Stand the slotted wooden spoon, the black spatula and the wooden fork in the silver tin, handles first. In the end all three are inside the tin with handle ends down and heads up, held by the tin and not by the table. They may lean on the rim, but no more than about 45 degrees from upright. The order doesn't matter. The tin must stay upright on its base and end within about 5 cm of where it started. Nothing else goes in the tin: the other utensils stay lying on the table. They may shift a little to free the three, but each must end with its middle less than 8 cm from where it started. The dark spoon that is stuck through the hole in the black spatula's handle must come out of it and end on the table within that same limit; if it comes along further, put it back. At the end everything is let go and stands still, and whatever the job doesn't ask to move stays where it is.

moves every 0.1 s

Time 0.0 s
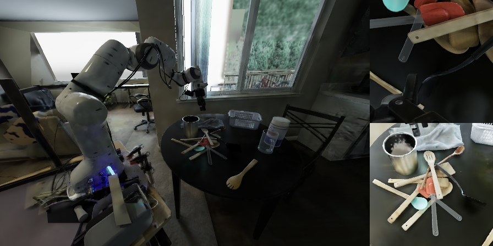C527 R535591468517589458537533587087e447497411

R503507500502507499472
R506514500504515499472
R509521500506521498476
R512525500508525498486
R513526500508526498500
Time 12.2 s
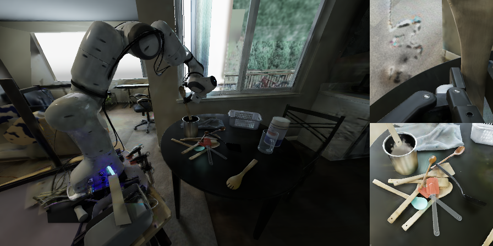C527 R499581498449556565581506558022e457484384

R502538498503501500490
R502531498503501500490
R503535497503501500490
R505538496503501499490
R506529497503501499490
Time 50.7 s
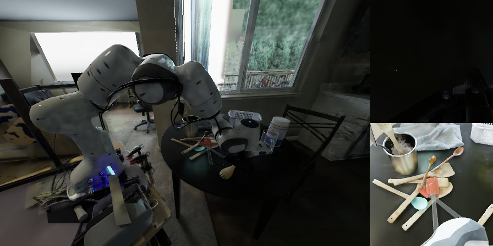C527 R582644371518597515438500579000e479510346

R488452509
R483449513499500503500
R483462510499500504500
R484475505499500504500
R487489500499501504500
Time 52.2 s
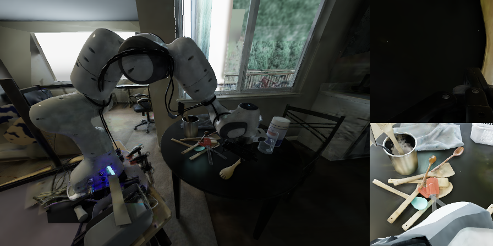C527 R577629374516598513438500578000e474498347

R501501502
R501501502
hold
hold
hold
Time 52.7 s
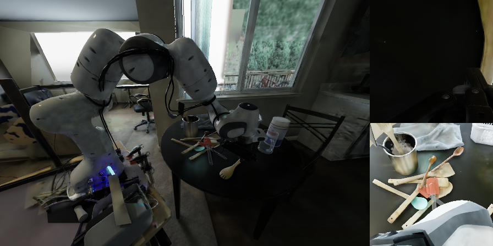C527 R577630375516598513438500578000e474498348

R502500499
R502500499
R502500500
R502499500
R502499500
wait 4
R498510510501500500538
R495519519501500500538
R492528527501500500535
R490535532501500500525
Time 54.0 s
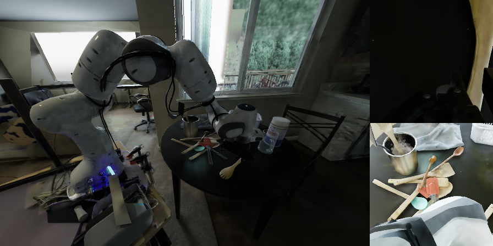C527 R576632379516598514437499578026e475500349

R492536526501500500516
R495535519500501500506
R500531510
R504529504
R507527503
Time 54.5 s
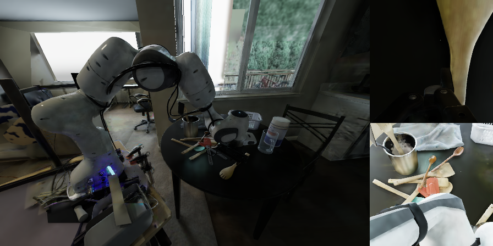C527 R573642385514598514437498578037e477505353

R509528502
R508522502
R508517502
R507512502
R507508502
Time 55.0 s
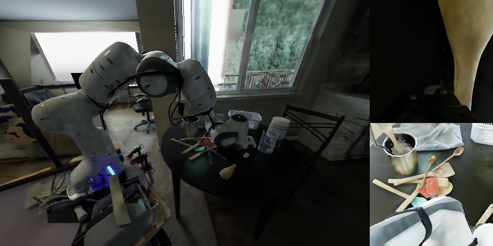C527 R574646385514598515438498578037e479509353

R506507502
R505508502
R504508501
R503507501
R502504500500500499462
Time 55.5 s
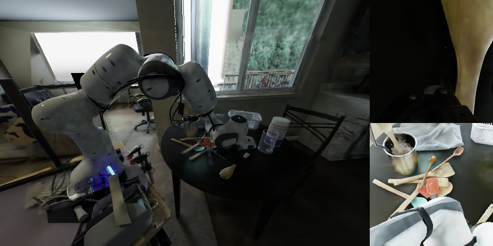C527 R575648386515598514438498578036e480511354

R501501499500500499462
R500499499500500500466
R499498499500500500476
R499498500500500500478
R499498500500500500478
R499498500500500500478
R499498500
R499498500
R499498500
R499498500
R498488500
R498477500
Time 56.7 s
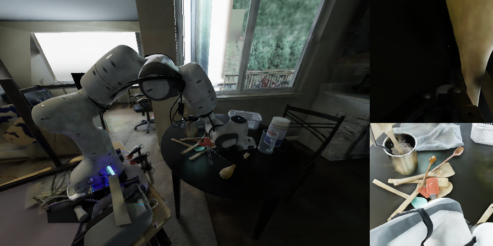C527 R576648386517598514438499578021e480510354

R496466503
R491458506
R483452511
R476449514500499504490
R476462510500499504490
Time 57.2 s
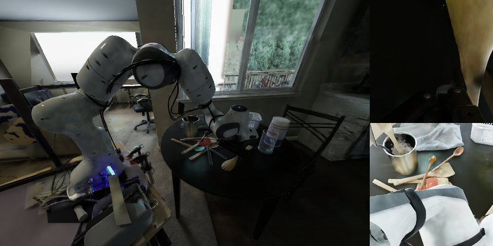C527 R577634389519597514438501578021e476502354

R478476505500499504490
R481489500500500504490
R483498499500500504490
R485500499500500504490
R487499499500500503490
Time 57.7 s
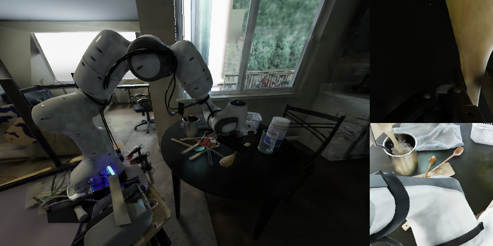C527 R574631390518598514438500578021e474498355

R490497499
R494496500
R497496500
R499498501
hold
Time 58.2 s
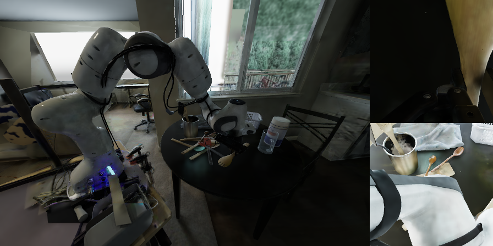C527 R572629390516598513437500578021e473496354

hold
R501502501
R501501501
R502501501
R502501501
R502501501
R502501501
R502501501
R502501501
R502501501
R502501501
R502501501
R502501500
R502501500
R484488511502504504490
R466476522504509508490
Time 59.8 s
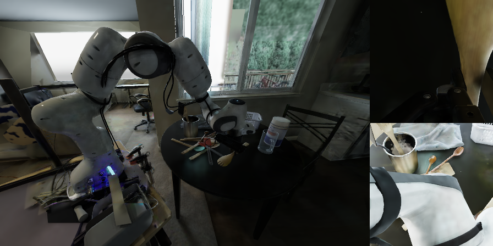C527 R571629392515598515439497579021e472495355

R449463531504513512490
R437453533504515515490
R431446531503516516490
R429445528502516516490
R430445526502516516490
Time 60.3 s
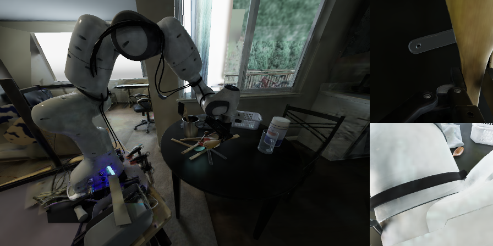C527 R553614408501598522455481587021e463483357

R431447525502517516490
R433447525502518516490
R435447525502518516490
R437446525502518516490
R439446525502518516490
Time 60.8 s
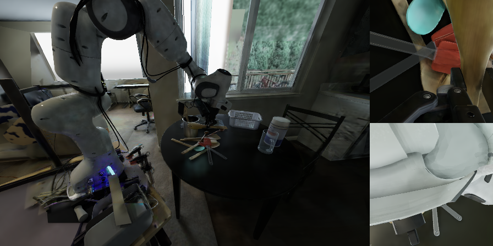C527 R532596423485594530479467592021e450471360

R444447526502519516490
R448449526502519516490
R457456528502520517490
R465461531502521517490
R474468533503521518490
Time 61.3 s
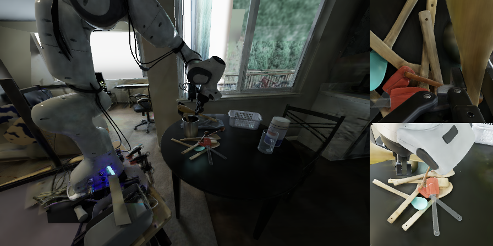C527 R516579438474587541507460591021e439465363

R481472535503521518490
R489480525502516514490
R494480527502516515490
R497479532503517516490
R499476538505519519490
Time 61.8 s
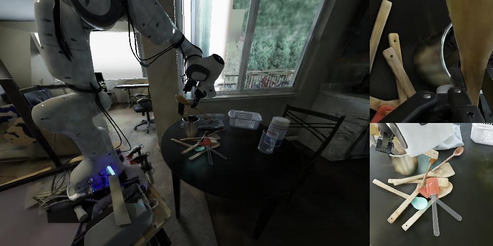C527 R512571450468579552534458584021e438465364

R500476542505520520490
R502478541505521521490
R504479540505521522490
R506480539506521522490
R507481538506521522490
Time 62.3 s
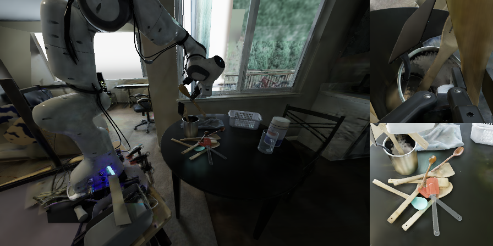C527 R512563465466566567563463569021e441466365

R509482536506521522490
R510484534505521521490
R512485533505521521490
R514487532505522521490
R515490530505522521490
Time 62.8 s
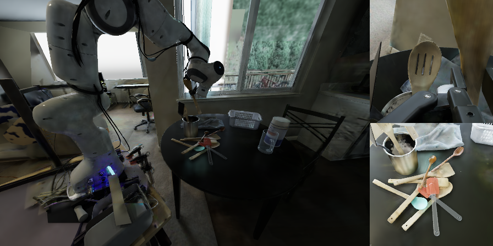C527 R514556477469551580585476548021e444468366

R516492529504522521490
R514496527504520520490
R512498526504519519490
R507506525503516515490
R502514524501513512490
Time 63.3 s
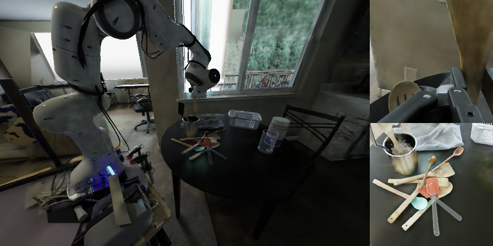C527 R517554487478538590596493527021e447470367

R496525522499509508490
R492533520498506506490
R493542515498504504490
R496548511498503502490
R502553506
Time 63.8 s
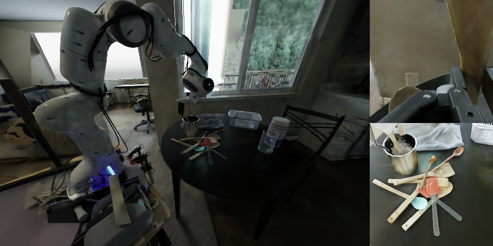C527 R513565494480537591598499522021e452475370

R505555503
R507544501
R510543502
R512544503
R512537503
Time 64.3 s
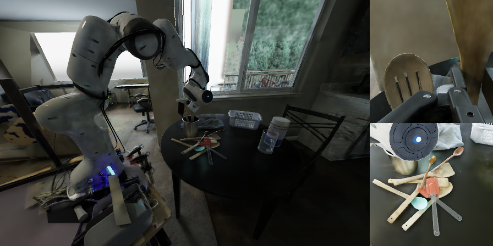C527 R513581493480537591598500521021e460482371

R511541502
R511542501
R510534501
R509534500
R509531499
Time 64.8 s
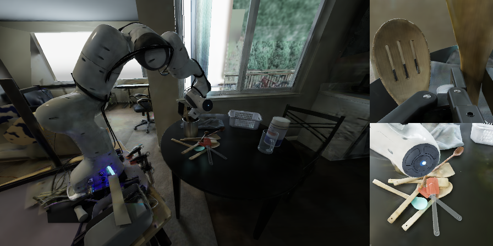C527 R514592493480537591598500521021e466489372

R509530498
R508524499
R508522499
R507520499
R507519499
